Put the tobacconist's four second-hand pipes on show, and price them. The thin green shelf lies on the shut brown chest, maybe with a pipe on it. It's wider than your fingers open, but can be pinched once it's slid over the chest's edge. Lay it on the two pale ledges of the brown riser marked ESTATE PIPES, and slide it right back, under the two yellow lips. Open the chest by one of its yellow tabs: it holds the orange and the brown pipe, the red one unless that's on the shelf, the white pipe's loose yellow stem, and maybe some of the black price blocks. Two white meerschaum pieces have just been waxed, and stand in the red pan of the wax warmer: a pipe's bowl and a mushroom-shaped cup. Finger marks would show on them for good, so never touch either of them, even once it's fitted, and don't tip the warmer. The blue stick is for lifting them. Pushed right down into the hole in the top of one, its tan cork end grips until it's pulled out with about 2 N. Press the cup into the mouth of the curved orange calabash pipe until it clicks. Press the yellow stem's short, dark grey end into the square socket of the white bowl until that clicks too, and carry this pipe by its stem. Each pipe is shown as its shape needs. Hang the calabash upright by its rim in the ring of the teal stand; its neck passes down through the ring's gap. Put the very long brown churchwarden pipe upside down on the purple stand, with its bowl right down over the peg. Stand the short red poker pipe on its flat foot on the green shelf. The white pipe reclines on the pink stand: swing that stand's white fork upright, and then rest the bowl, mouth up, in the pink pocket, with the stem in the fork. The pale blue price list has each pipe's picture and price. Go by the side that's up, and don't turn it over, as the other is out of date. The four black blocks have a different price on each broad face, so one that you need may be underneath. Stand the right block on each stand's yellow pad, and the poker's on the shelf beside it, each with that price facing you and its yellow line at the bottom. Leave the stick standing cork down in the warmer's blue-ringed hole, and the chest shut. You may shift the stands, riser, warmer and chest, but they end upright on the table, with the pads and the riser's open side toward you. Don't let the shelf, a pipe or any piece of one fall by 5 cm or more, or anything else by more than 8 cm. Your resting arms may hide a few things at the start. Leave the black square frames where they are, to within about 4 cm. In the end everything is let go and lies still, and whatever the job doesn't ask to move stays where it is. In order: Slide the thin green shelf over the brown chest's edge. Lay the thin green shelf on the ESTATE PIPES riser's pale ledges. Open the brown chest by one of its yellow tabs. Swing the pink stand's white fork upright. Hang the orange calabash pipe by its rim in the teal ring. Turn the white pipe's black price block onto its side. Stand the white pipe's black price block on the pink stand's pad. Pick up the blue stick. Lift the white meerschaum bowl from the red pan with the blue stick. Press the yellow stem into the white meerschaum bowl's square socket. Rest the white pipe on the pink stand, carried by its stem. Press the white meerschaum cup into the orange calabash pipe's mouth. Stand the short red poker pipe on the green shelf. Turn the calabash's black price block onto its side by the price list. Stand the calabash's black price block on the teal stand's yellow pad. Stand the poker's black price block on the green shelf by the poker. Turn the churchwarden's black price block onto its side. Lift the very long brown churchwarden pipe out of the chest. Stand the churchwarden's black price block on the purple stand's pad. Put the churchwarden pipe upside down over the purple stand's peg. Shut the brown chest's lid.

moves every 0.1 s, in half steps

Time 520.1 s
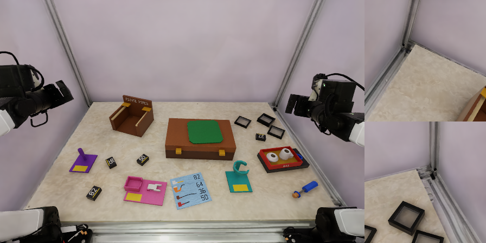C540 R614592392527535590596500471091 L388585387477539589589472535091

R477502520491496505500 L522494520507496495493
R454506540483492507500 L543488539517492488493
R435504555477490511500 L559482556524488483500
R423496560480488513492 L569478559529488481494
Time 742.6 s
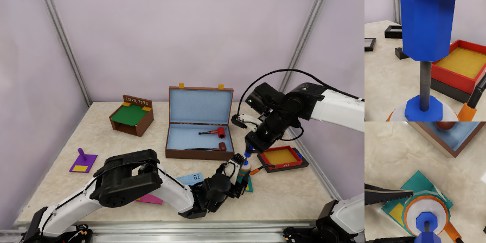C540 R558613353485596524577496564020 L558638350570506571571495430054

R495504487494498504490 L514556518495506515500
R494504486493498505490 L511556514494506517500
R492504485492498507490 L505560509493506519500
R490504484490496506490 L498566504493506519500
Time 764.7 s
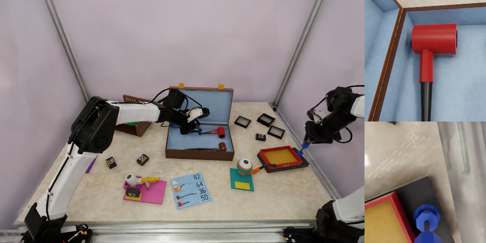C540 R627628376505595532599500483020 L522638404577559523511523403029

R500512496495500502490 L555524507507508495500
R501516498 L556522503508510493500
R502520501496500500490 L561514499508510493500
R501522503496500500490 L559506498506510492500
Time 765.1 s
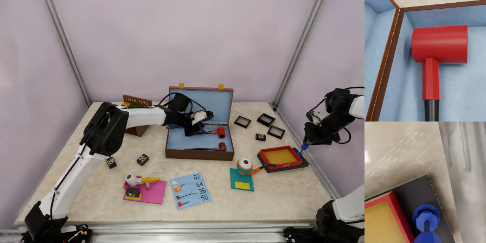C540 R627630376505595530598500483020 L528644406578558522509524403029

R500524504496500500490 L553504497505508494500
R501518503 L546504493504506496500
R499512502 L538510490
R498506499 L535516488
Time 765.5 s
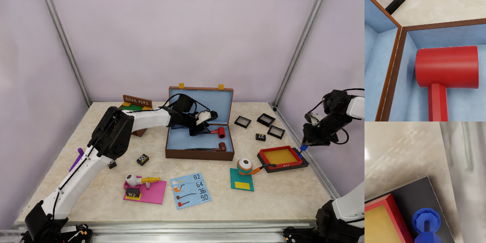C540 R627632377504596528598501483020 L533645408580555522508527404029

R498506499 L533518487
R498506499 L529516487
R498506499 L524516487
R498506499 L521518488
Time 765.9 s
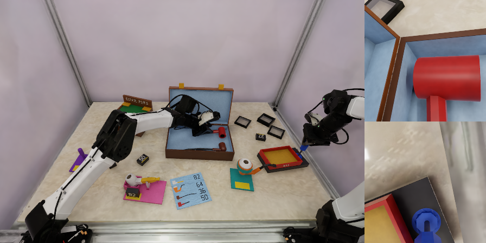C540 R627632377504596529598501483020 L536645409581554522507528404029

R501504498 L522522486
R501506498 L519522485496500504500
R501504498 L512524486496498504500
R498504499 L506524487495496506500
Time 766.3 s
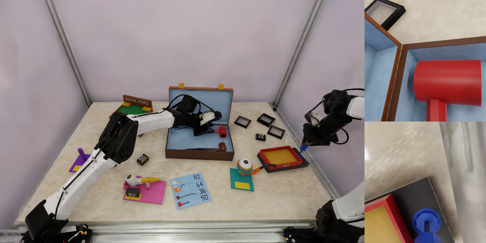C540 R627632377505596529598501483020 L538645409582553522507529404029

R498504499 L504524487493496505500
R498504499 L504522487493496505500
R499504497 L504524487493496505500
R501504498 L504524487495498506500
R501504498 L504524487495498506500
R501504498 L504522487495498506500
R499506497 L504522488495498506500
R498504499 L504508493
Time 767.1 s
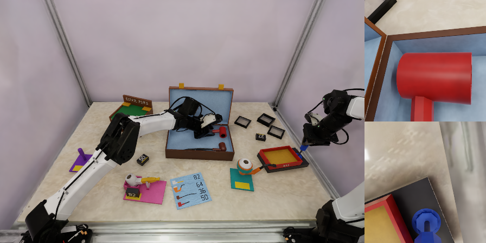C540 R627632377505596529598501483020 L538648408580556521507526404029

R498504499 L500496500
R499504497 L499496502
R501504498 L499496502
R501504498 L499496502
R499504497 L499496502
R498504499 L499496502
R499504497 L499496502
R499504497 L499496502
R501504498 L499496502
R499504497 L499496502
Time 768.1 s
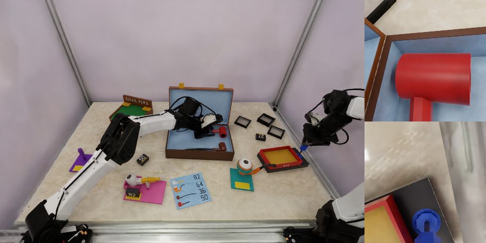C540 R627632377505596529598501483020 L538648408580556521507526404029

R499504497498500499522 L499496502501500498471
R499506497498500499522 L499496502501500498471
R499504497497502501520 L499496502501500498485
L500496500501500498486
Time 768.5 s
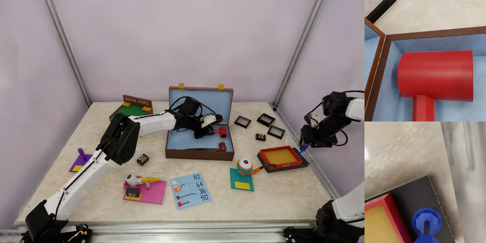C540 R627633376504596528598501483041 L538649408580556521507526404014

R501492503 L499496502501500498486
R501492503 L500496500501500498486
R501490503 L500496500
R501490503
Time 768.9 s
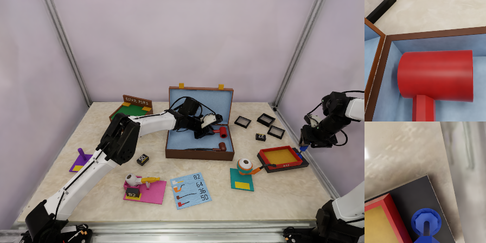C540 R627633376505596528598501482041 L538649408580556521507526404014

R501492503
R500496500 L499496502
L498496499
L497496501
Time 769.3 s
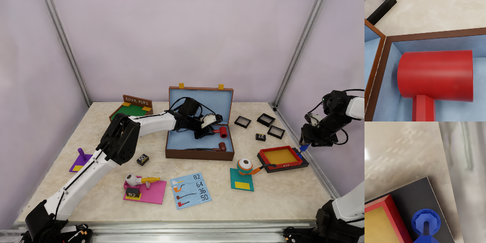C540 R627632377505596528598501482041 L538649408581555521507526404014

L497496501
L497496501
L498496499
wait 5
R495472479496498500500 L489470495
R489442459490496502500 L479444488
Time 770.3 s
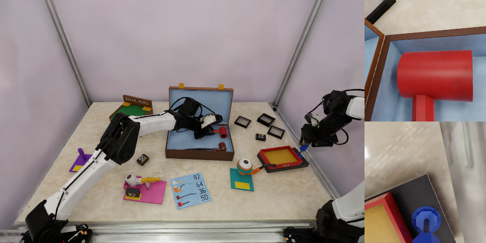C540 R627632376504596526598501482041 L538649407580556520507525403014

R486408469493486501500 L461414489495496497490
R485382481498476499500 L451384496494492490490
R482406500503468499506 L439376510494488481490
R479444507500462500506 L428384520490482475490
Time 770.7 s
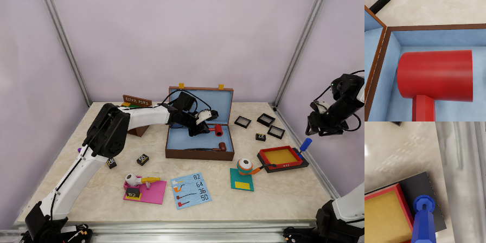C540 R627616377505596528599499488044 L529639403578560519510518402014

R475482510497458501500 L421402524489480472490
R474498507494464504500 L449426522493486474490
R471506517496464504500 L455434514493488474490
R471508519497462505500 L456434507492488471490
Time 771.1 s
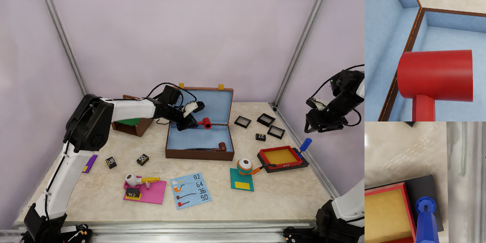C540 R626615379501597526600498502046 L516634404578558522522508403014

R468508524498458504500 L438432499489486472490
R472506520500464504500 L454426507495488473490
R471506523500462504500 L452420516496486471490
R468508524500458504500 L449424517494484471490
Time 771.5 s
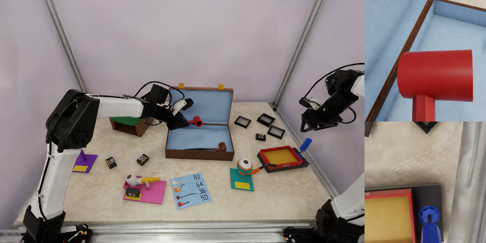C540 R624617382498597525599498516046 L506630402579556524531498405014

R466508528500456504500 L443440507490484471490
R463514529499452506505 L431442508486482471490
R461516530499450506505 L429440514485480468490
R465514525501454507500 L441440516488482470490
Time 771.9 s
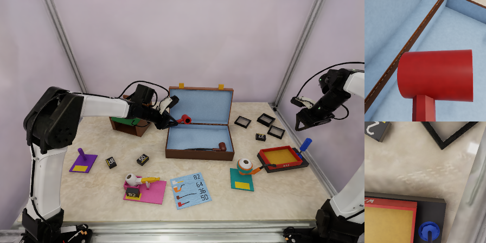C540 R622619387493597523594498534051 L493628401580554527542483411014

R462516528501450507500 L441440516486482469490
R459516529501448507500 L439442515485480468490
R463512526501454507500 L452448512487484471490
R460518527500450509500 L444450515486482471490
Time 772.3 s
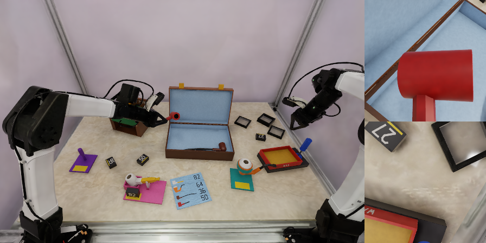C540 R619622392489597521586499551051 L481625401580551531551469420014

R458520526500446509500 L437448518485480468490
R463516520502454510500 L453454515489486472490
R456522521502450510505 L443452516486482471490
R452524521504446511505 L441450516485482468490
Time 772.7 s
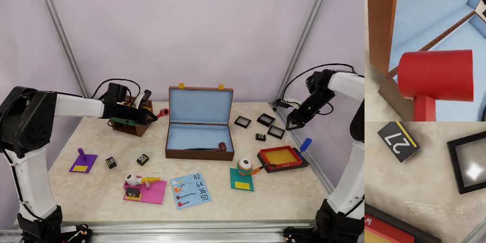C540 R617625396484597518576500565052 L472623402580548535557457430014

R459516520504454511500 L457456510489488472490
R454522522504450511500 L446454509488484470490
R454526522505446512500 L442454509486482469490
R446530527506442514505 L433456500482480464490
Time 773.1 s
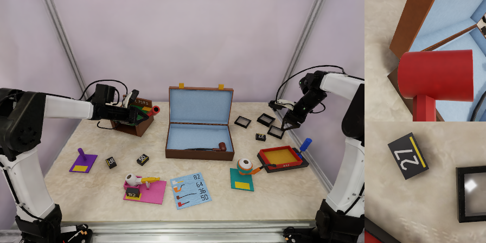C540 R613630401479597516559500581056 L461621401581544539559441445014

R444538528506438514505 L421454501479476461490
R442540527505438516505 L423454502479476461490
R441540524506440514500 L428456502477476460490
R453524515505454513500 L431460504479478461490
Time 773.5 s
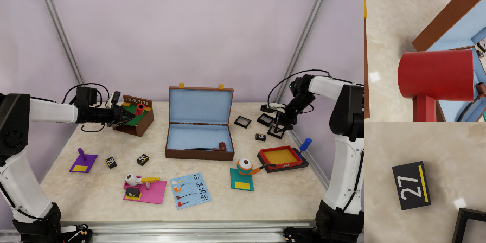C540 R608637407473596511537500593061 L447619400579539546557425466014

R463510502503470513500 L432464507480478459490
R473496496504482511500 L433470514480478459490
R479490494502488510500 L435472519480478459490
R479490494502490510500 L438480534482480460490
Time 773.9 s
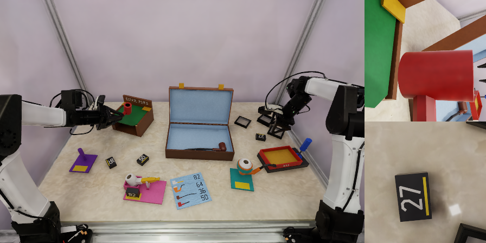C540 R606638408471595510530499595061 L436618401577534554547412488014

R479492494501492512500 L440488544484480461490
R481492493500494509500 L460494540492488471490
R486494493499496506500 L469516540492492476490
R492494494 L475522537495496479490
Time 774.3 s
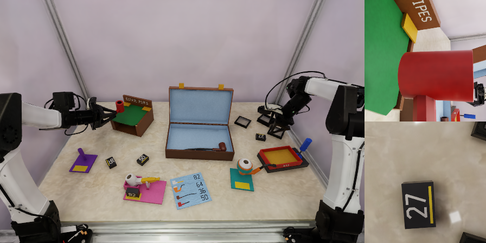C540 R604638407467594510527500596061 L429618405576529558535406501014

R496496496 L474522539496496480490
R499496497 L472520538499496484490
L480506532504498488490
L489502526508502493490
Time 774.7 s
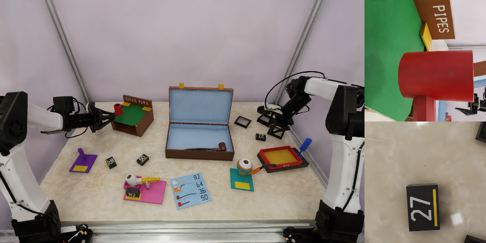C540 R604638407467594509527501596061 L425623407575528560529405509014

L494502521511504496490
L495508520511506496490
L495516520510506498490
L496518518510504498490
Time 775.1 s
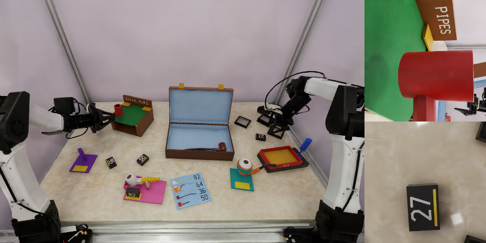C540 R604638407467594509527501596061 L425624408575527560528404509014

L494518517510504498490
L494512517510504498490
L495510515510504498490
L496508513508504497490
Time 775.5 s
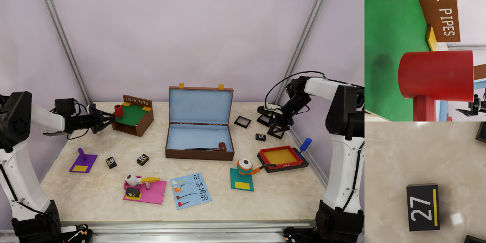C540 R604638407467594509527501596061 L425625408575527560528404508014

L496506512508504497490
L496506512508504497490
L496508512507504499490
L496506509507504499490
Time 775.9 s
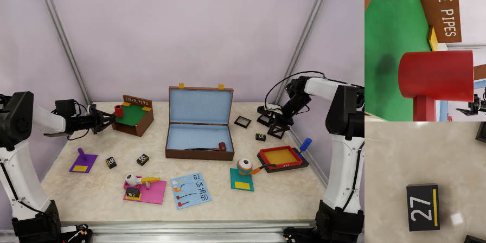C540 R604638407467594509527501596061 L425626409576526560528404507014

L498498508507504499490
L498488508509502500490
L500486509506502501490
L501488507
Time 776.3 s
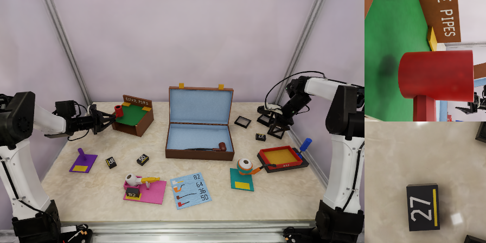C540 R604638407467594509527501596061 L425627409577524559527404504014

L500494504
hold
L501504498
L501504498
L501504498
L501504498
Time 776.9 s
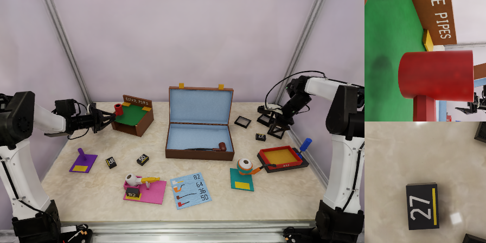C540 R604637407467594509527500596061 L424626410577524560527404503014

L501504498
hold
hold
hold
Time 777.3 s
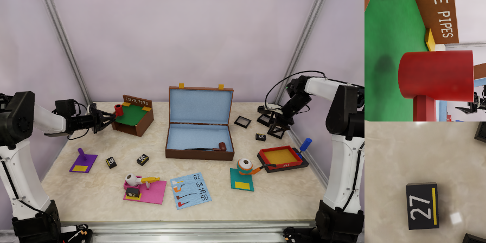C540 R604637407467594509527500596061 L425626410577524559527404504014

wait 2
R491528496497498501500
R484554492
R478572491 L499502502
R475576497 L499506502
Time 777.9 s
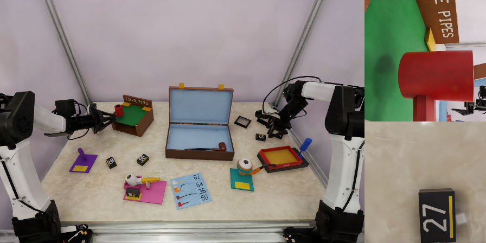C540 R602643404467594506526503597061 L425626410577524559527404505014

R480562508 L499510502
R486556515 L498512504
R489556513 L498516504502500501490
R491558509 L496516503
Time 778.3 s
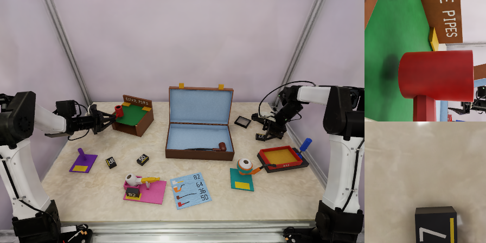C540 R599647406467594509526500597061 L425628410577525559527404506014

R492554503 L498510504
R492558498493500501500 L496508503506498501490
R493558496491500500500 L496506503506498501490
R494564495491500500500 L496508503
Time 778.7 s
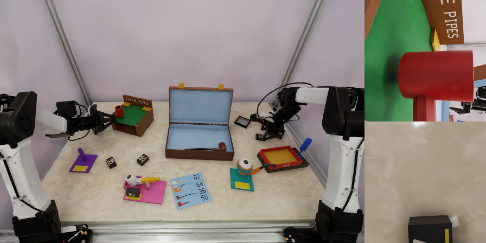C540 R598649407467594511525498597061 L424628410577524559527404504014

R495562493490500502500 L497512501
R496554496493500501500 L497514501
R497544501493500501500 L498516499
R498538504493500501500 L496516498
